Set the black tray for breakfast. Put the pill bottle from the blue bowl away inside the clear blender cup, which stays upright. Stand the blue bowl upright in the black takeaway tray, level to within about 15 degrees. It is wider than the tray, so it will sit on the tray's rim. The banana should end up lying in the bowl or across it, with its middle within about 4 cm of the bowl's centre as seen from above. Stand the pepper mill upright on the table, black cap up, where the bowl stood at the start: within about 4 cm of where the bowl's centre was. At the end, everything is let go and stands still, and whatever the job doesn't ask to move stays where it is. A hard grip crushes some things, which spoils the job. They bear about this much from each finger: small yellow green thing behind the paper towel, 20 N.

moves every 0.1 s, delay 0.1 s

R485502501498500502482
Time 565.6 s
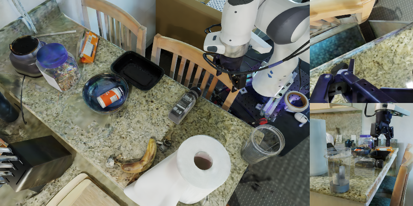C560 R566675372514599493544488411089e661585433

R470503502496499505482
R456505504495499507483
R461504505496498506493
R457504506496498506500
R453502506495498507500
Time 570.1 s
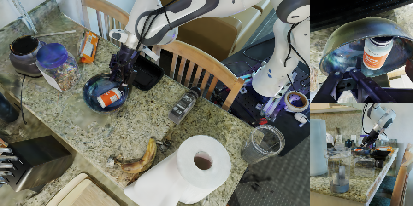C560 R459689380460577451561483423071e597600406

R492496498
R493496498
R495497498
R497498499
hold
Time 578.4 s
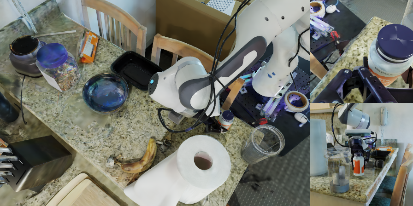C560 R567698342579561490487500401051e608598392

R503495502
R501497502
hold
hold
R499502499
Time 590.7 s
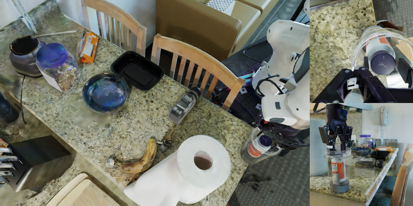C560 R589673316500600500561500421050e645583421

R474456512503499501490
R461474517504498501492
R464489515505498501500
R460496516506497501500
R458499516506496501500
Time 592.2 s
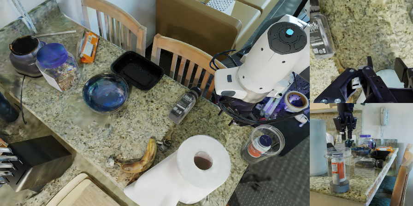C560 R554663331496600504564506423040e639583417

R454504511505496503500
R453505511505496503500
R448506512505496503500
R455505510504496503500
R454506511505496503500
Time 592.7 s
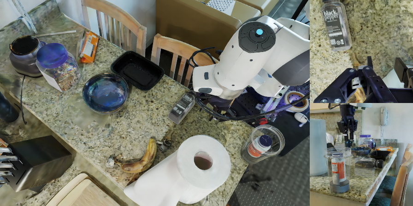C560 R540666337493600506565509425040e634584412

R452506511505496503500
R448506513505496503500
R455505510505496503500
R454506511505496503500
R452507511505496503500
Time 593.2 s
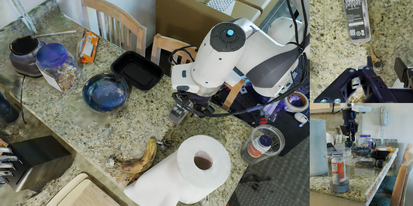C560 R526669342491599508567512426040e628586407

R448508513505496503500
R455506511505496503500
R454507512505496503500
R452508511505496503500
R448509513505496503500
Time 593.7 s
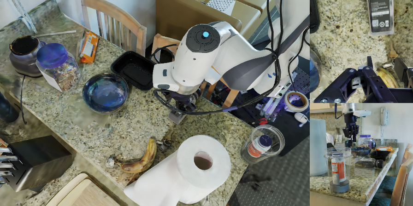C560 R513672347489599511568516428040e622588403

R455507510505496502500
R454508510505496502500
R453509509504496502500
R449510510504496503500
R456509508503496502500
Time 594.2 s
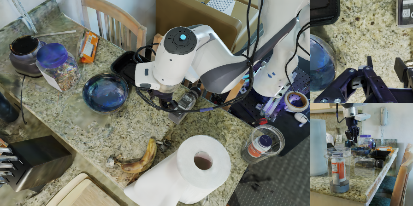C560 R499676352486598514569520430040e615592398

R455510508503496502500
R454511508503496502500
R451512509504496502500
R457511507504496501500
R460511506503496501500
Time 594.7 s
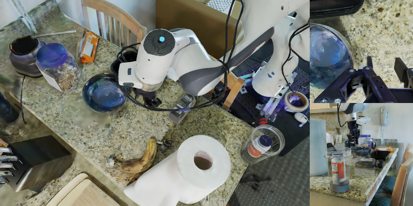C560 R485680358483597516570523432040e607597395

R464510504503496501500
R468508503503497502500
R471507502502497502500
R475506501502497501500
R478505500502497501500
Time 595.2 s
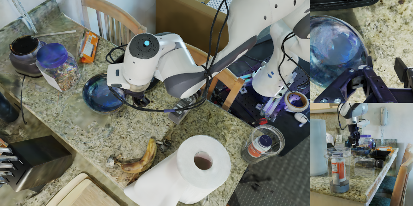C560 R476684361482597517570525434040e600603392

R480504500502497501500
R482503499502497501500
R483503499502497501500
R483503499502497501500
R485502499502497500500
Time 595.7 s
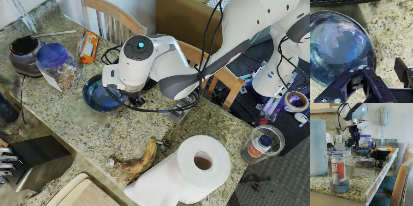C560 R473686362481596518571526434040e598605391

R487501498
R489500497
R491500497
R493499497
R494499497
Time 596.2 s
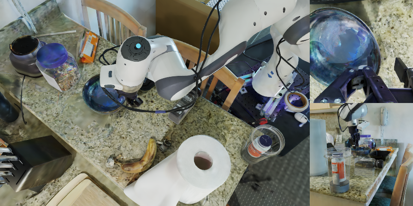C560 R470687362480596518571527435040e596607391

R495500498
R498500500
hold
hold
hold
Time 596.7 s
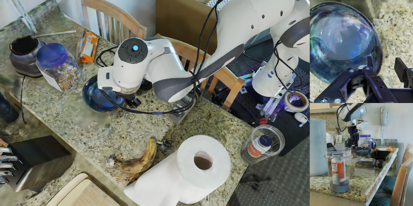C560 R468687362480596519572528437040e595608390

hold
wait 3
R498515500
R495529501499501501500
R493533502
R491535503
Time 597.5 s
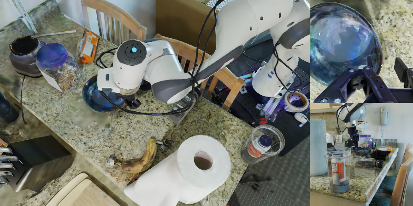C560 R468690362481596520573527437040e594610390

R491532504
R493523503
R495515502
R497508500498500502461
R498504499498500502461
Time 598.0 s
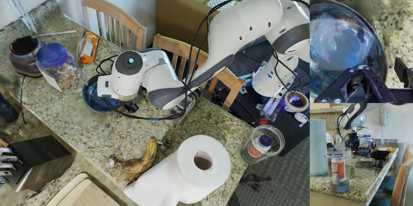C560 R466699364482596520572527437039e591613388

R499502498498500502463
R499502498498500502472
R499502498498500502481
R499502499498500502491
R501503500499500501494
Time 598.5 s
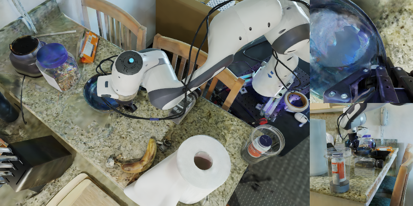C560 R466699363481596520572527436007e591613388

R502503500499500501494
R502492500499500500494
R503482500
R510464508
R517446516
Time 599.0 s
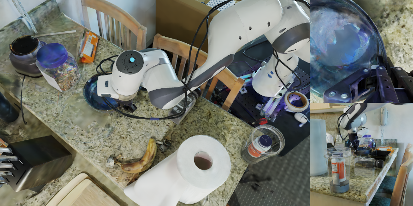C560 R465699363480596519572527436007e592612389

R528436527
R537432537
R533446532
R536462535
R537476536503499500494
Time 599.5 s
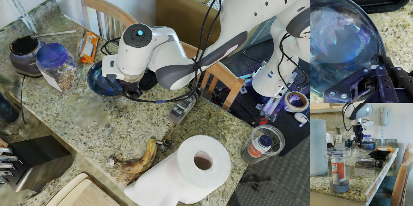C560 R472684371480597516571526435007e599602395

R536484537504498500494
R536485539503498501494
R535484539502498502494
R533483536502498503494
R526482528502498503494
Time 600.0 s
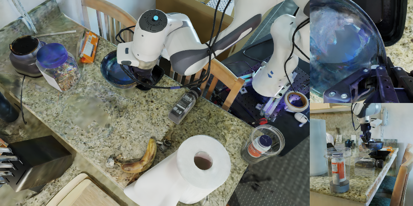C560 R484683383483597518571525434007e609594402

R522485523502498503494
R518487519501498503494
R514488518501498503494
R511488517502498503494
R508487515502498503494
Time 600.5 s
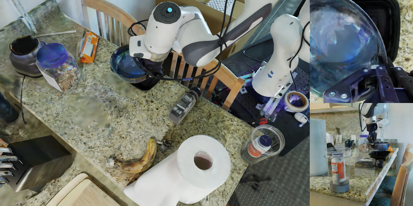C560 R493684390483597517572524435007e616589408

R505486513502498503494
R504485512502498503494
R502485512502499503494
R502485513502499503494
R501484512502499504494
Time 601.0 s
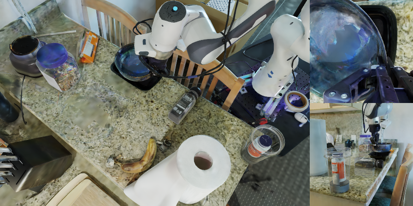C560 R496685393483597517572524435007e619588410

R499484510502499504494
R497483508502499504494
R496482506502499503494
R494482505502499503494
R494482505502499503494
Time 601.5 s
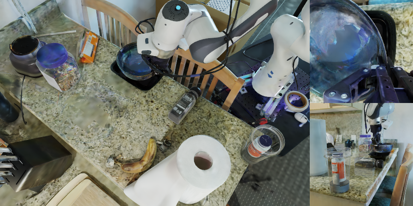C560 R498686395483597517572524435007e621587412

R494482505502499503494
R494484504501500503494
R495487503
R496493501
R497498500
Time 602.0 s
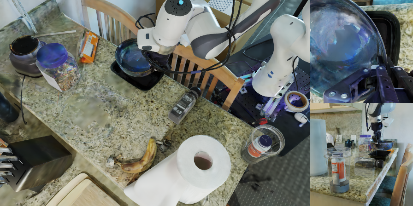C560 R497681396480596518572527436007e623586413

R498501499
R499502499
R499502500
R499502500
R499502501
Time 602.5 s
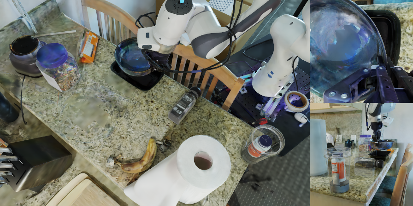C560 R497681396479596518572527436007e623586413

R499502501
hold
hold
hold
hold
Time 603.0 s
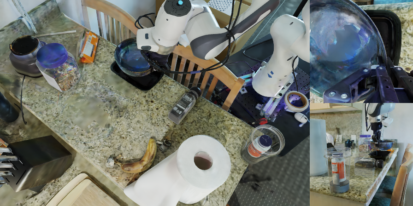C560 R496682396480596518572527436007e622586412

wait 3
R499507495
R498515491501499500494
R498522491
R497527491
R496524493
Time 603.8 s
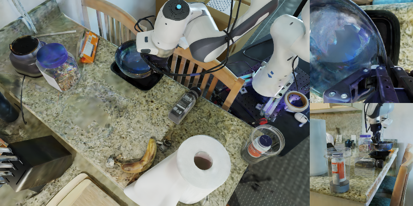C560 R497685395481596520572527436007e621587411

R497521495
R498514496
R500510497
R501506497498499502494
R501505497498500502494
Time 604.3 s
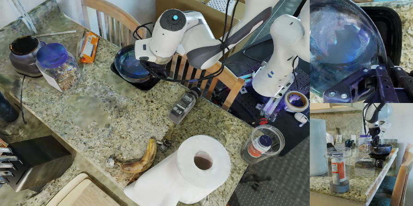C560 R495690394482596521572528437007e618588409

R501504497498500502526
R501504497498499502526
R501504497498499502525
R504505498498499501516
R507501498498500500507
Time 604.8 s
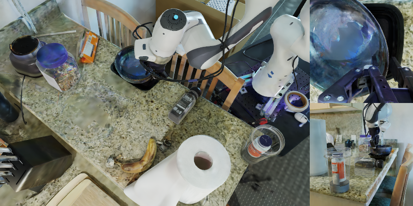C560 R494689394480596520572529437029e618588409

R509495497
R513474493
R517455490
R517456477497499497524
R515463466494498496524
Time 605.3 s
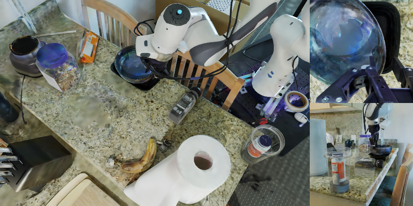C560 R495683392478596519572529436034e620587410

R511477456493497494522
R507492450491496493513
R503502448491495492500
R499507448492494492500
R497508463495495493500
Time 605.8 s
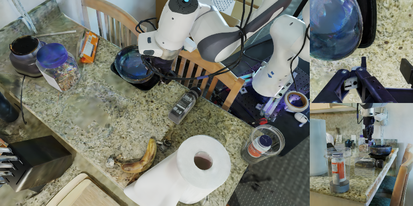C560 R499674376480598508574520435057e623586411

R495510462495495493500
R495511458493494493500
R495511451492494492500
R496510462494494493500
R495511461494494493500
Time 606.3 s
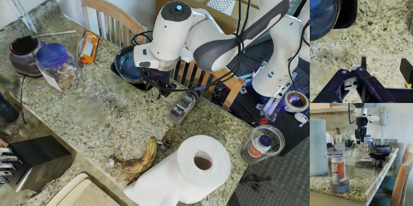C560 R498676362484599499576512437057e618589406

R495512458493494493500
R495514452492493493500
R495512462494494494500
R494514461494494494500
R494515459493494493500
